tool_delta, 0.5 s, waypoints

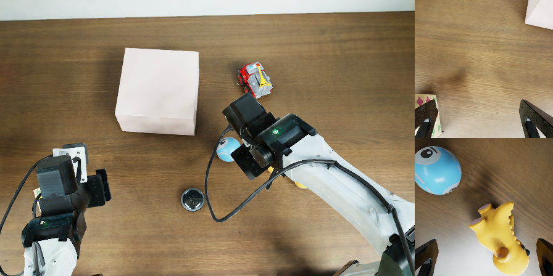R 133 766 282, 11 93 34, 79 -29 54, 81. L -257 809 228, -11 80 60, 99 1 17, 73. Camera 895, 1 93 37, 100 -1 0

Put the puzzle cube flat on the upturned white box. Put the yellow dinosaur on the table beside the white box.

R453538497527495464506 L487454470511490485512
